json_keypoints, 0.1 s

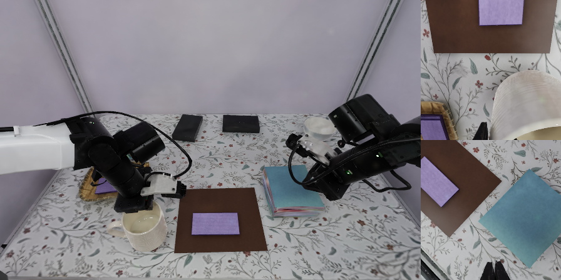R 246 -226 175, 33 35 -87, 73 -69 0, 0. L 225 152 109, 15 -15 -98, -99 -5 -14, 10. Camera -81 -20 578, 77 4 -64, 4 -100 -1
{"right": {"points": [206.3, -268.4, 280.2, 238.9, -219.0, 175.4, 253.5, -232.7, 175.3]}, "left": {"points": [207.3, 170.4, 226.5, 210.0, 151.1, 107.2, 239.4, 152.6, 111.3]}}

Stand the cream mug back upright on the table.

{"right": {"points": [206.3, -268.4, 280.3, 239.0, -218.9, 175.6, 253.5, -232.6, 175.5]}, "left": {"points": [199.8, 198.1, 210.7, 206.1, 175.3, 92.6, 225.9, 175.8, 95.3]}}
